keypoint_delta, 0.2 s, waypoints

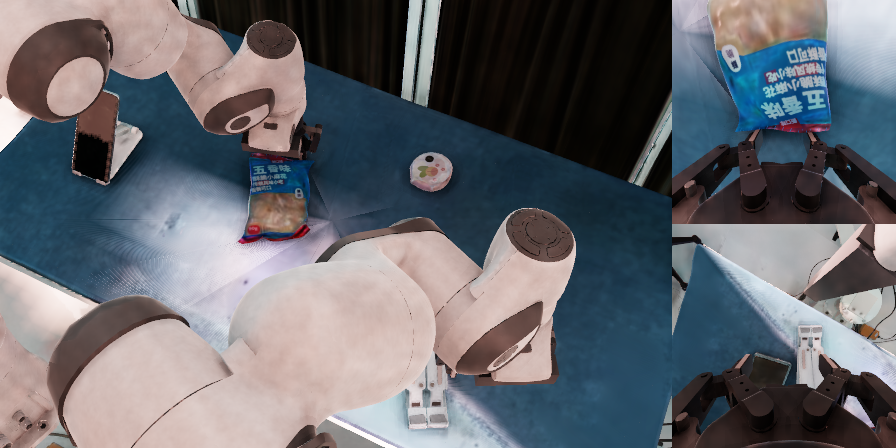R 204 1030 440, 0 100 -1, -100 0 -4, 85. L -86 1168 906, 0 99 17, -99 -2 15, 53. Camera 1193, 0 84 54, 100 0 0

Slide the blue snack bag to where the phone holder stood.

R500500500496500500505500500 L492495475497501498507498510
